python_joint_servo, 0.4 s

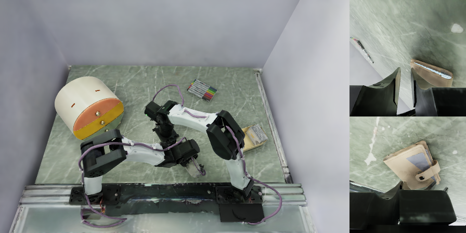R joints 52 120 91 -62 -6 20, 200 -1 45, -7 7 -99, 51 -85 -10, 0. L joints -72 107 58 -6 -17 70, 210 -75 34, 44 -44 -78, -54 56 -63, 19. Camera -180 10 948, 52 -4 -85, -1 -100 4
right.servo_j([0.902, 2.088, 1.595, -1.074, -0.103, 0.355])
right.gripper.move(0.000)
left.servo_j([-1.262, 1.873, 1.017, -0.099, -0.297, 1.219])
left.gripper.move(0.019)

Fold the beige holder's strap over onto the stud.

right.servo_j([0.877, 2.097, 1.549, -1.045, -0.011, 0.357])
left.servo_j([-1.265, 1.883, 1.014, -0.130, -0.285, 1.207])
left.gripper.move(0.020)
